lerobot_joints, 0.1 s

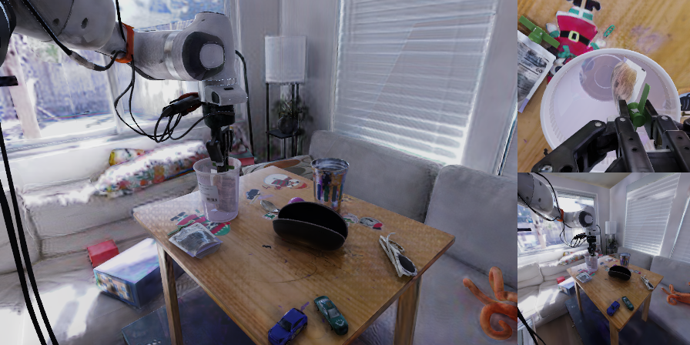R joints 1 7 13 -101 -2 108 73, 582 139 121, 0 0 -100, 85 53 0, 19. Camera 125 -460 415, 64 66 -38, 71 -70 -2
{"j1.pos": 1.3, "j2.pos": 7.5, "j3.pos": 13.0, "j4.pos": -101.4, "j5.pos": -2.2, "j6.pos": 108.5, "j7.pos": 73.4, "grip.pos": 21}

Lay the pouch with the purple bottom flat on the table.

{"j1.pos": 1.4, "j2.pos": 7.2, "j3.pos": 13.1, "j4.pos": -96.7, "j5.pos": -2.1, "j6.pos": 103.5, "j7.pos": 73.4, "grip.pos": 0}
